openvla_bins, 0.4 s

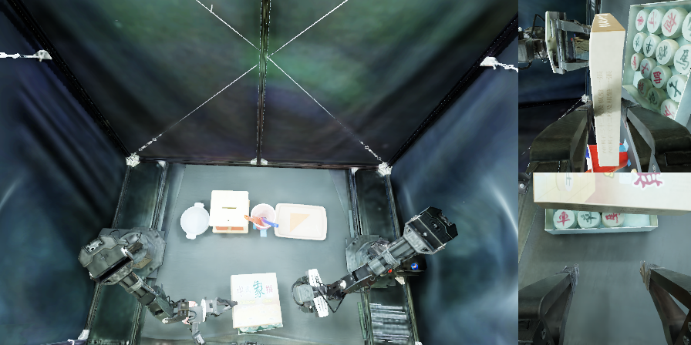R 138 451 1055, -65 43 63, -17 -89 43, 61. L -88 457 1009, 96 3 28, -25 52 82, 25. Camera 1229, 2 -44 -90

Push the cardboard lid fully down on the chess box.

123 139 135 129 141 126 253 145 145 153 123 128 122 59
